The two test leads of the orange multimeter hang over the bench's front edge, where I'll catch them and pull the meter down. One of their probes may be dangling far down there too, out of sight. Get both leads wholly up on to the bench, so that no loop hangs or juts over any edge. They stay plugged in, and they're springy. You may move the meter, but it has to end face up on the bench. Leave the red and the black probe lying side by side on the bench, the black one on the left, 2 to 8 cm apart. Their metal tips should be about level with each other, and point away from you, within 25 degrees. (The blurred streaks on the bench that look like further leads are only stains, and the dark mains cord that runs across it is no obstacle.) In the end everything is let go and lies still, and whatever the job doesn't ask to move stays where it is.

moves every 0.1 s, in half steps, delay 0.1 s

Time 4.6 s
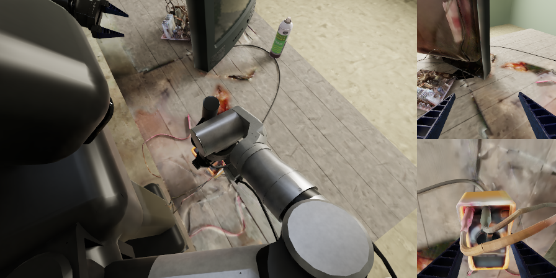C566 R505665304497600505427501432066e532567242 L426619417596529503503500400103e349566358

R630504473497448493490
R627504473497450493490
R626502475499450494490
R627502473499448494490
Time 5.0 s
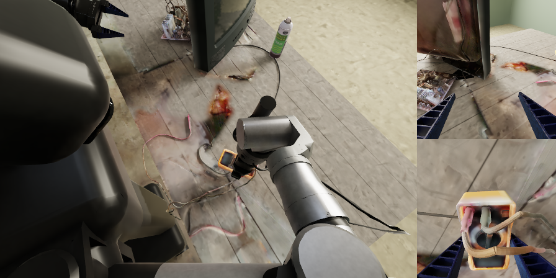C566 R530666298500600503463502407066e533568236 L426619417596529503503500400103e349566358

R627502470497450493490
R623502473497450493490
R619504475496450495490
R615504475496452495490
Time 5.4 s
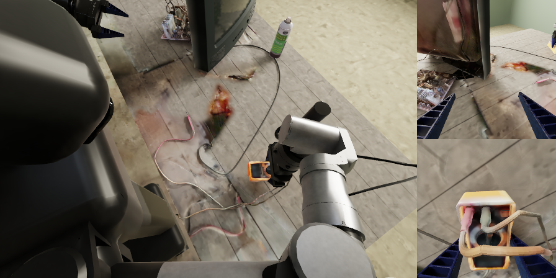C566 R556666293503600502505501400066e533573237 L426619417596529503503500400103e349566358

R585514480498468496490
R558526487499484497490
R527536491500494500490
R514538492
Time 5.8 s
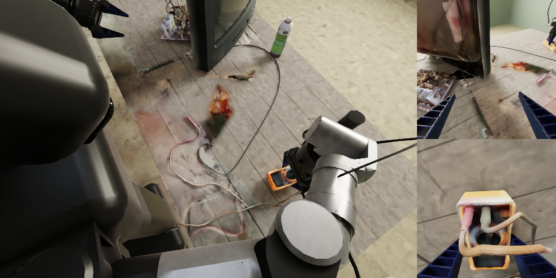C566 R571671290505600501527500404066e532579244 L426619417596529503503500400103e349566358

R507522497
R500508500
hold
hold
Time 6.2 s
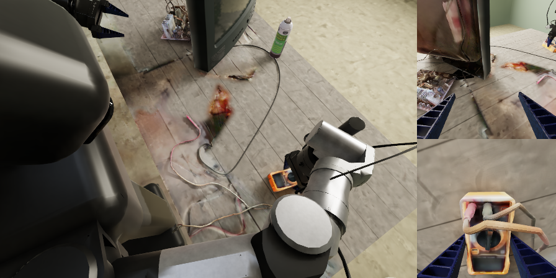C566 R573674289506600501527500404066e531582246 L426619417596529503503500400103e349566358

hold
hold
hold
hold
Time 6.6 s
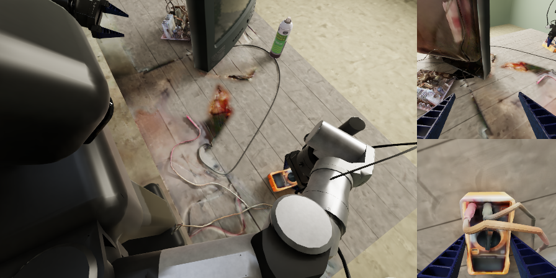C566 R573674289506600501526500404066e531582246 L426619417596529503503500400103e349566358

hold
hold
hold
hold
